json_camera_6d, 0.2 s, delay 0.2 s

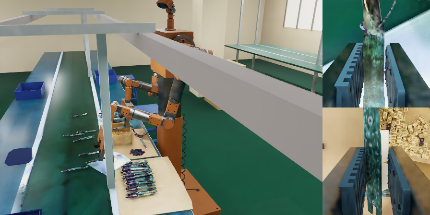R -224 117 1842, -8 95 31, -35 -32 88, 13. L -334 275 1563, -26 93 25, -35 -33 88, 13. Base. Camera 878, 0 -94 -34
{"right": {"position": [-0.224, 0.117, 1.842], "rotation": [-0.933, 0.044, -0.356, -0.351, -0.319, 0.880], "gripper": 0.013}, "left": {"position": [-0.334, 0.275, 1.563], "rotation": [-0.901, -0.145, -0.408, -0.345, -0.328, 0.879], "gripper": 0.013}, "base": [0.000, 0.000, 0.000]}

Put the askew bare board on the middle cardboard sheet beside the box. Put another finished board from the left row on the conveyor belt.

{"right": {"position": [-0.221, 0.187, 1.810], "rotation": [-0.932, 0.037, -0.361, -0.354, -0.314, 0.881], "gripper": 0.000}, "left": {"position": [-0.444, 0.296, 1.549], "rotation": [-0.898, -0.155, -0.412, -0.346, -0.329, 0.879], "gripper": 0.000}, "base": [0.000, 0.000, 0.000]}
